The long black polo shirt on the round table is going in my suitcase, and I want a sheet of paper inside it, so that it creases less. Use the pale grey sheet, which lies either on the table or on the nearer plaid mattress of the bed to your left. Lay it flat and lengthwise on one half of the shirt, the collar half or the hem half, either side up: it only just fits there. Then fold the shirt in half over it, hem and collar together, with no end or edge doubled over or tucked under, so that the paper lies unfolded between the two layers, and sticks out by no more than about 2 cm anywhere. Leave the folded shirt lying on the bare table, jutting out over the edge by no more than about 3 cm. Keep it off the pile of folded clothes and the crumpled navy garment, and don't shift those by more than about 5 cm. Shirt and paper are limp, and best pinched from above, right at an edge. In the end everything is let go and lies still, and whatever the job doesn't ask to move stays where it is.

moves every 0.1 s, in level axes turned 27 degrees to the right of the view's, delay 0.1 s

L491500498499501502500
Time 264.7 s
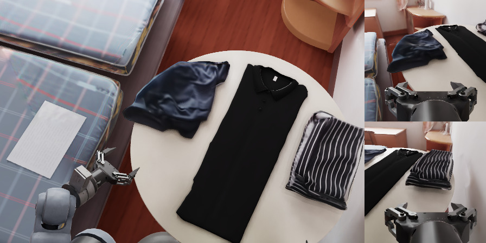C561 R587642302474558577595499532103e594596154 L425645292518560578598499478104e446607151

L483500496498503503500
L469501492496504505495e460480495
L459502488495505507495e452473494
L447503484494507510492
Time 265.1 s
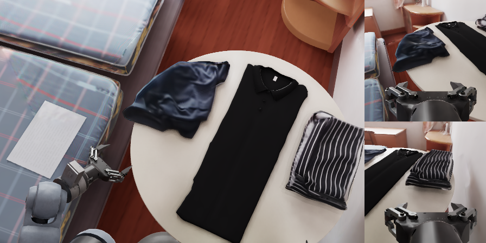C561 R587642302474558577595499532103e594596154 L417645291519563575596504473102e436603151

L442503483493508511494
L438505483492508511492
L438507482492509511494
L437509480492510511491
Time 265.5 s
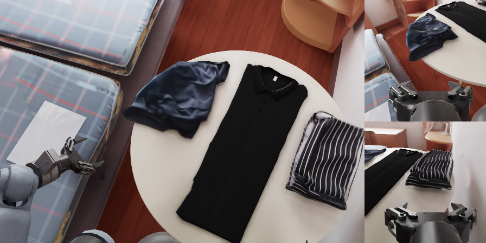C561 R587642302474558577595499532103e594596154 L394645285518573566590515459093e417592152

L438510479491510511494e464471511
L439513478491510511491e465472514
L440516477491512510493
L441520475490513510490
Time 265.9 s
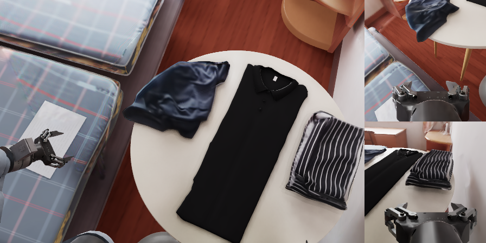C561 R587642302474558577595499532103e594596154 L371649277516583554578524442083e402581157

L441521474489513511493
L445525473489514510489
L448528472489515509492
L452534469488516508488
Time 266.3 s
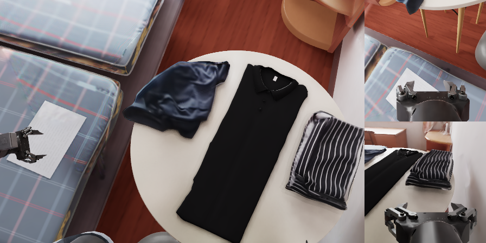C561 R587642302474558577595499532103e594596154 L348657268512591539558525422072e390573167

L455537469487517508492
L459541468487517508488e477483533
L463544468487518507492
L470547466487518505489
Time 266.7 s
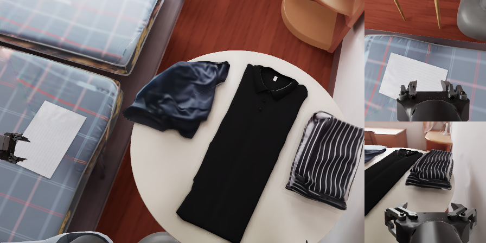C561 R587642302474558577595499532103e594596154 L331673257509598520531516406059e381567180

L474546468487517504492
L481542474490512503492
L485538480493508503500
L491530487496504502500
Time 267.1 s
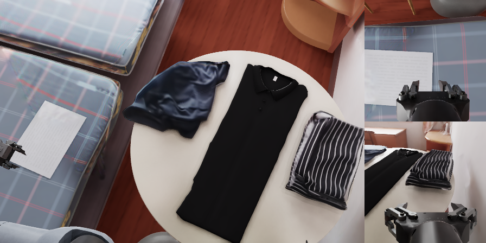C561 R587642302474558577595499532103e594596154 L323691248506600504509503400048e374563196

L495522493
L498511500
L499503501
hold
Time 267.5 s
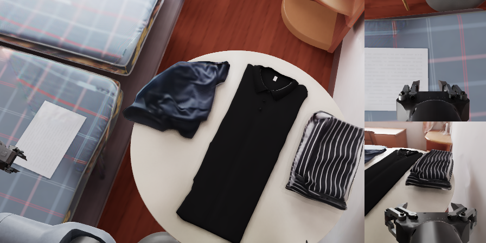C561 R587642302474558577595499532103e594596154 L321699245505600501507500400047e372565203

hold
hold
L493509500
L488519500500500502500
L490529501
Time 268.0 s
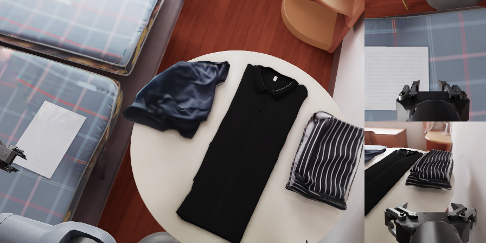C561 R587642302474558577595499532103e594596154 L320701245504600501506500400047e373569204

L494533502
L497527503
L497518502
L497512501
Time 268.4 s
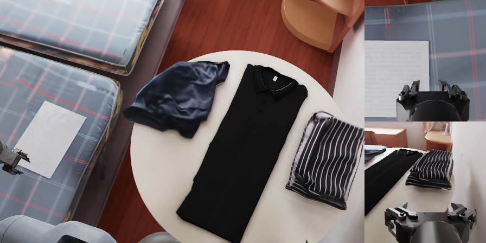C561 R587642302474558577595499532103e594596154 L318713245503600501506500400047e377584206

L500511500
L500507499e500502506
L500502499e498497504
hold
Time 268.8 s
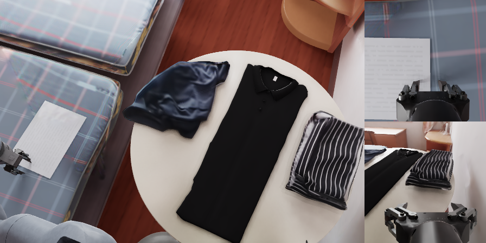C561 R587642302474558577595499532103e594596154 L317717245503600501507501400047e378588208

hold
hold
L500501499499500500460
L500501499499500500460
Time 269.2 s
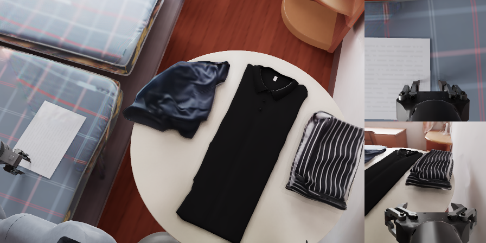C561 R587642302474558577595499532103e594596154 L317716246503600501507501400041e378587208

L501501498500500500465
L501501500500500500484
L500500501500501500492
L500499502500500500492
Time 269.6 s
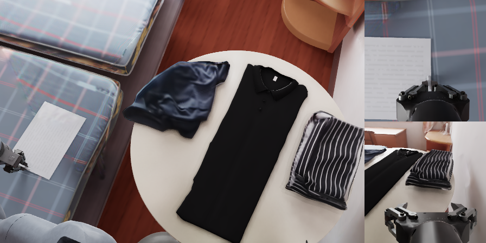C561 R587642302474558577595499532103e594596154 L317717245503600500507500400008e378587208

L500500500500500500492
hold
hold
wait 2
L500489503
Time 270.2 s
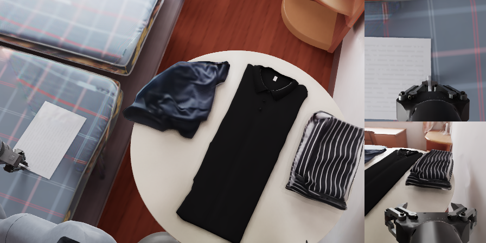C561 R587642302474558577595499532103e594596154 L317717245503600501506500400009e377586208

L500479505502500500492
L498462510503501501492
L500453511503501500492
L504444515503502500492
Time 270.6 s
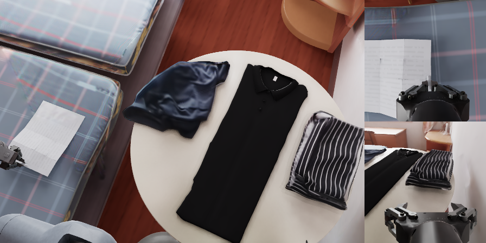C561 R587642302474558577595499532103e594596154 L317705248503600504508504400009e374576205

L507442514503501500492
L517437517504502500492e507389611
L519420528510500500492e517373625
L516400536511501502492e525352643
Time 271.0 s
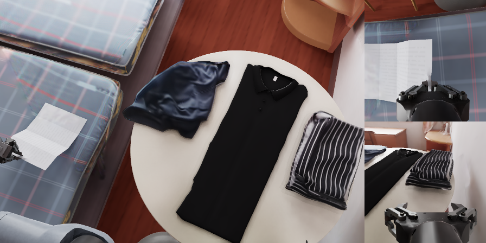C561 R587642302474558577595499532103e594596154 L319693251504600508507508401009e372560204

L520385547513503503492e534338655
L521376551514504504492e542327665
L522374554514504505492e549321676
L525388551513504504492e555319688
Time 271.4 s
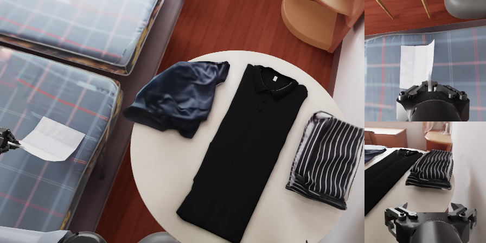C561 R587642302474558577595499532103e594596154 L324663262503598522510522403009e376547189

L527418541511504502492e557321700
L529441532508502500492e561317705
L527441534509501501492e568307703
L531445537509501501492e576298700
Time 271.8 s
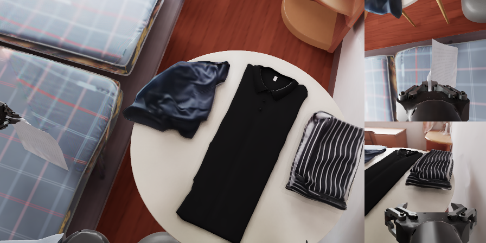C561 R587642302474558577595499532103e594596154 L334628278501593537507537407009e382538178

L533448538509501500492e585289696
L537452541508502500492e593282692
L539456542507501501492e603275686
L544461545507502501492e611270678
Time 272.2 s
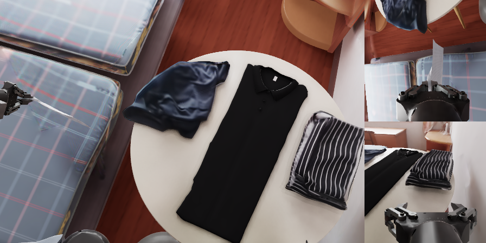C561 R587642302474558577595499532103e594596154 L347607294500588548507548413009e383537176

L546465546506502500492e620264670
L547468547506502500492e629259661
L548469548507502501492e639253650
L549472547506502501492e649246639
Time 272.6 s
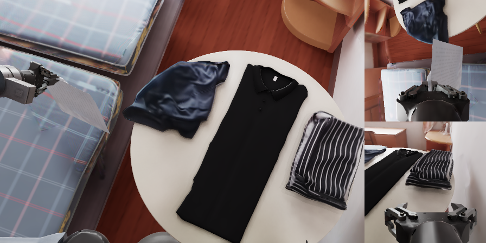C561 R587642302474558577595499532103e594596154 L364592313500582557506556418009e379540183

L550474547506502500492e660239630
L551476548507502500492e670231620
L550479548507501501492e681222609
L552483548505501500492e690213600
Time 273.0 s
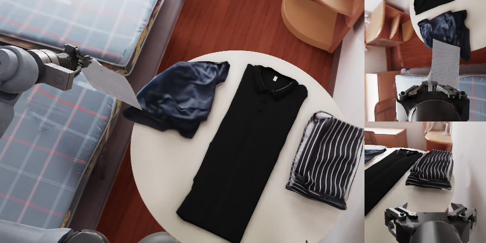C561 R587642302474558577595499532103e594596154 L381583331500577563505563423009e373546196

L554485548504502500492e699203588
L554488549504502500492e707192574
L557486555504501501492e712182568
L563485561505501501492e716180564
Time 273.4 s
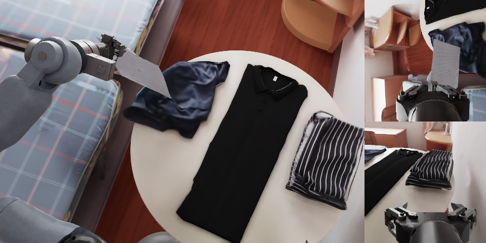C561 R587642302474558577595499532103e594596154 L402579351502574568504567426009e370552220

L560488564504499502492e720187562
L560490569504498504492e723203564
L550490571505495506492e723228563
L532488574506490508492e719267559
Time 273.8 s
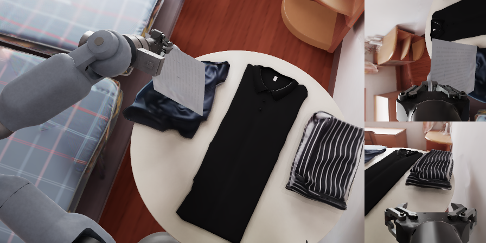C561 R587642302474558577595499532103e594596154 L433580368514572568500568427009e379530240

L512482579509484509492e705320555
L498469588513481509492e676385551
L504459595517483508492e630447549
L530467583514492506492e575497549
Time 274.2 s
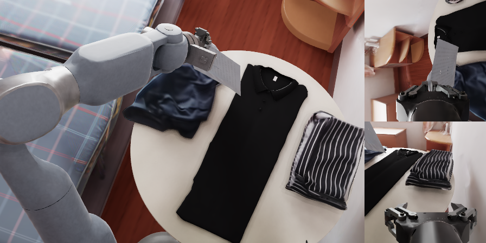C561 R587642302474558577595499532103e594596154 L450583389506571570502570428009e419487260

L548495559505499502492
L547506545502499500492
L551504541503500500492e516530537
L548505534503500500492e508532533
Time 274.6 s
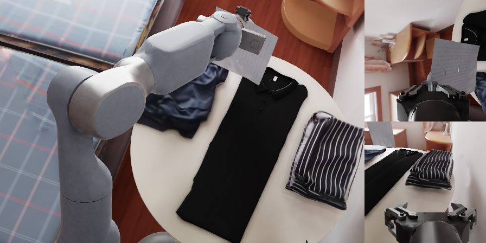C561 R587642302474558577595499532103e594596154 L468579413500565576501576435009e442491278

L546508529503500498492
L547509525503501499492
L547510524503500499492
L543510523503500500492e520532523
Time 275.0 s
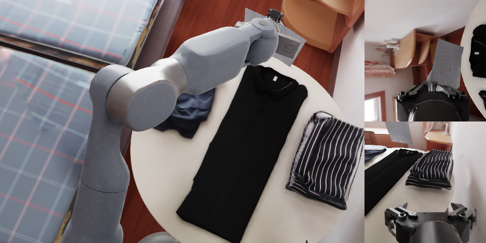C561 R587642302474558577595499532103e594596154 L485582423501562579501579438009e448501288

L541509521e517534522
L530507515501499498492
L522503511502500499492
L509501506
